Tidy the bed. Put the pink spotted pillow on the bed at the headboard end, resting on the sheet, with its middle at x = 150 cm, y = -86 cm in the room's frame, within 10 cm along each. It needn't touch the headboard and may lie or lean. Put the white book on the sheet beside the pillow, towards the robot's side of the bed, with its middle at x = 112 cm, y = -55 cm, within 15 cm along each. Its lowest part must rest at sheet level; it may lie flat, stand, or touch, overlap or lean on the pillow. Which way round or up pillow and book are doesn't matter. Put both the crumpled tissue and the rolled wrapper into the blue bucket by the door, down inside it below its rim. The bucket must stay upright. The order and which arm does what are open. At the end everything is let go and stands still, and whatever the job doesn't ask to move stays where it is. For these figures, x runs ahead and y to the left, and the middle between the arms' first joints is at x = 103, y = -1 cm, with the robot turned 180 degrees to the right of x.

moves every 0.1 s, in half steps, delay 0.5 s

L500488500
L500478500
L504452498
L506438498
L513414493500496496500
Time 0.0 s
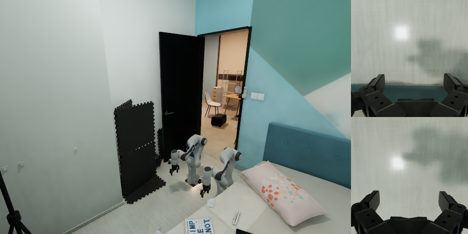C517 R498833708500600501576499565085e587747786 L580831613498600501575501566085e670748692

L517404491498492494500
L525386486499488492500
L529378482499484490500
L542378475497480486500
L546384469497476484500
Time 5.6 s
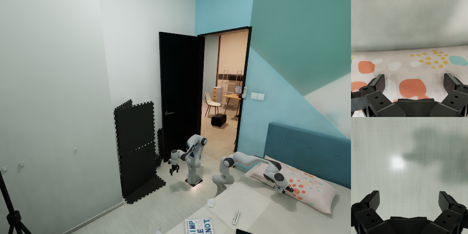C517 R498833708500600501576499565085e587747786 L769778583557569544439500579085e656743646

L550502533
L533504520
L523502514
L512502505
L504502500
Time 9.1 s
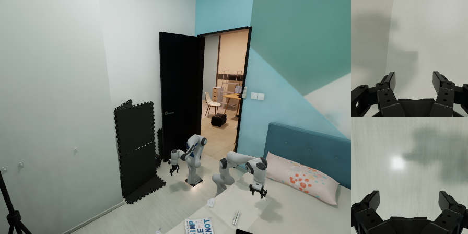C517 R498833708500600501576499565085e587747786 L672766539510599511420502560055e644745638

L434538468496496504500
L445534476496498504500
L465526486
L477522490
L492510497
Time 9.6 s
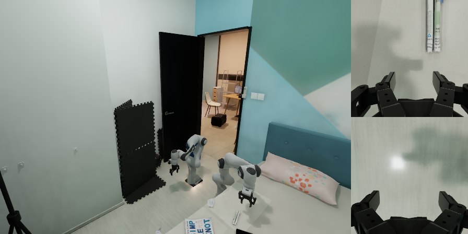C517 R498833708500600501576499565085e587747786 L644776525502600502418500557055e640745637

L496502500
hold
hold
hold
hold
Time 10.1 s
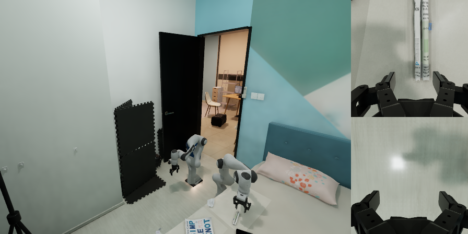C517 R498833708500600501576499565085e587747786 L636782521500600500417500556055e638746636

L496504502
L494510502
L492512499
L492512497
L492510499
L494510502
L494510502
L494512500500502498500
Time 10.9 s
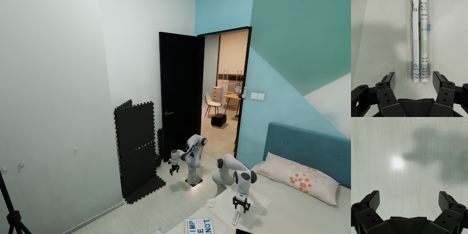C517 R498833708500600501576499565085e587747786 L634784521500600501417500556055e638745637

L494512500
L494512498
L496512498
L498510500
L498512500
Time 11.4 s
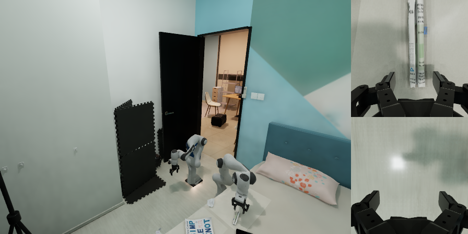C517 R498833708500600501576499565085e587747786 L633786521500600501417499556055e637745637

L500512500
L502514500
L500514500
L502512500
L500512500
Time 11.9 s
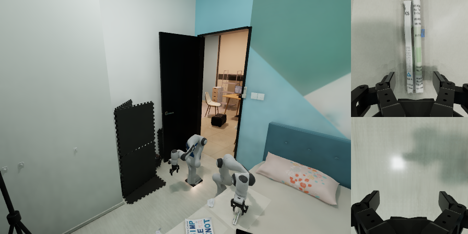C517 R498833708500600501576499565085e587747786 L631789521500600501418500557055e637745638

L502514500
L500514500
L502512500
L500512500
L500514500
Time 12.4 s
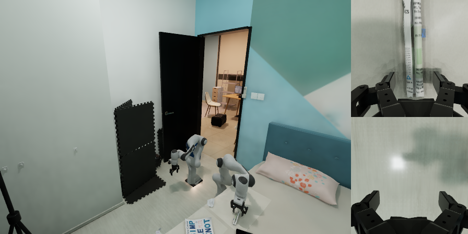C517 R498833708500600501576499565085e587747786 L631792521500600501418500557055e637745638

L500516500
L500520500
L500500500
hold
hold
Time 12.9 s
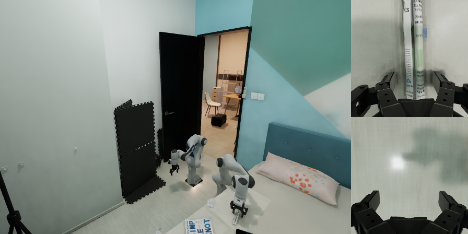C517 R498833708500600501576499565085e587747786 L631794521500600500418500557055e638744639

hold
L500500498498500500460
L500498498498500500460
L500500500500500500460
L500504502500500500460
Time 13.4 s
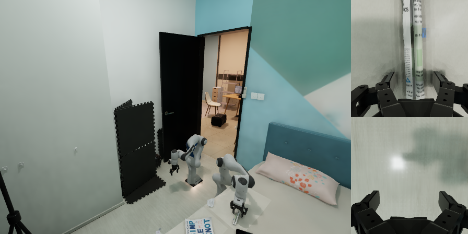C517 R498833708500600501576499565085e587747786 L631794521500600500418500557055e638744639

L500506502500500500468
L500508500502500500478
L500502502502500500480
L500502502502500500480
L500502502500500500480
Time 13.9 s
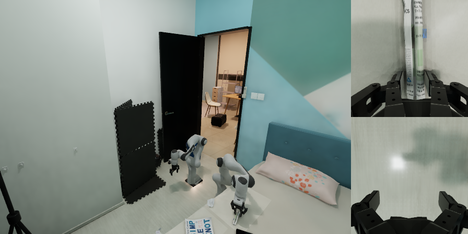C517 R498833708500600501576499565085e587747786 L631793521500600499418501557021e638744639

hold
hold
L498492504
L498480506
L489458515502500502490
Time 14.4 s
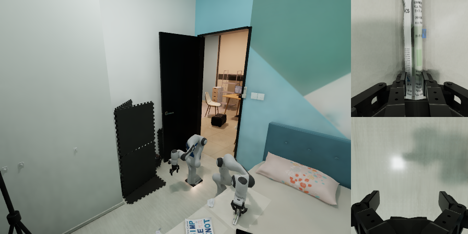C517 R498833708500600501576499565085e587747786 L631793521500600500418500557020e638744639

L484444523
L472434536504502504490
L465430546504502506490
L454426565507502509490
L447424575509504509490
L436436586511504511490
L432448588511504513490
L430464596513506515490
